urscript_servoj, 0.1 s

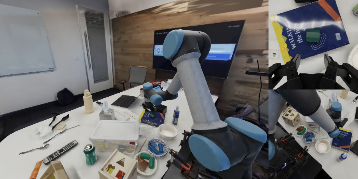R joints -209 -54 115 -160 -102 57, 547 -213 138, 4 -26 -96, -100 -4 -3, 53. Camera 100 526 684, 61 -71 -36, -75 -66 1
servoj([-3.6539, -0.9402, 1.9995, -2.7968, -1.7831, 1.0011])
rq_move(95)

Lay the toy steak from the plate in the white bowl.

servoj([-3.5015, -1.0756, 2.1608, -2.7839, -1.6952, 1.0721])
